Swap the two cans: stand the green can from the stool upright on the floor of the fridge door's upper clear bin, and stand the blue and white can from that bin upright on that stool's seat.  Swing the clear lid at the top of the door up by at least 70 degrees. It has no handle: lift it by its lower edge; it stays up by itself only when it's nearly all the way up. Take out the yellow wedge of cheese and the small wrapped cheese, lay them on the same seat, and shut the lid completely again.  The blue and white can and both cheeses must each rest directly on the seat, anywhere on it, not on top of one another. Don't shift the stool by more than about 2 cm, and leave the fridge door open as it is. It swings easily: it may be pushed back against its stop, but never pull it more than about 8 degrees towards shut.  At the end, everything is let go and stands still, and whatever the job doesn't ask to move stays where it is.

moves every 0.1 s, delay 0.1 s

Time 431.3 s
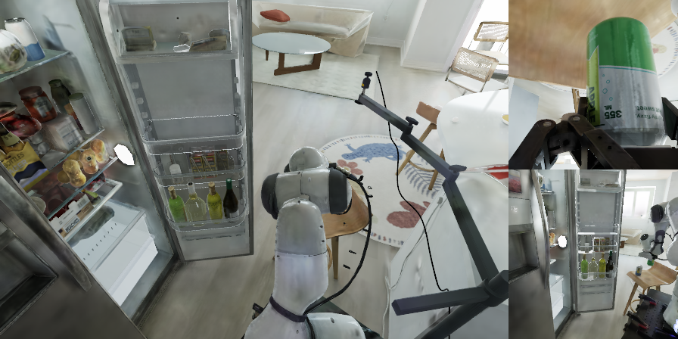C541 R580730486552571548434498575066e532619366

R461407476498487499490
R460407477499486499490
R460407478499485499490
R460406479499485498490
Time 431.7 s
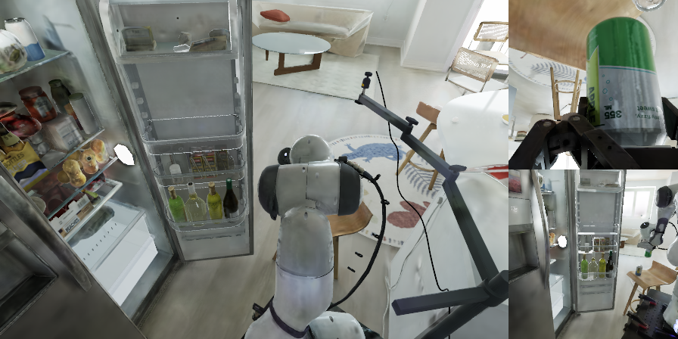C541 R566705481545571554424499564066e530602351

R461406480500485498490
R461406482500485498490
R462406483500485499490
R461407484500485499490
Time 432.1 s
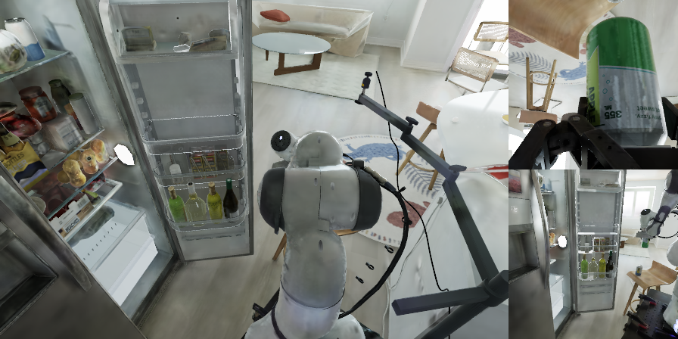C541 R552680476536571560414500552066e530591333

R459408485501485499490
R453412485501485499490
R448415486501485499490
R441422488501485500490
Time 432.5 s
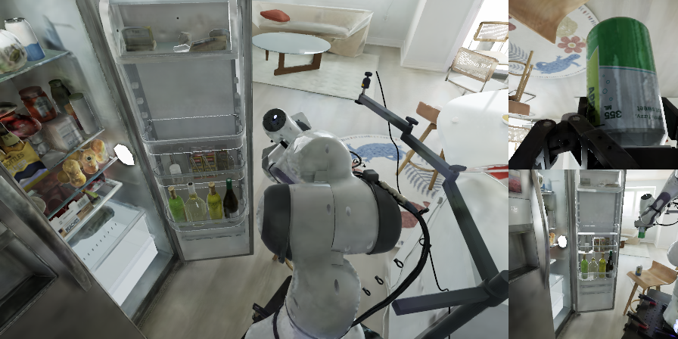C541 R536657471527572564407501538066e529586318

R436427490501486500490
R430436492502487501490
R426441496502488501490
R421447500502489501490
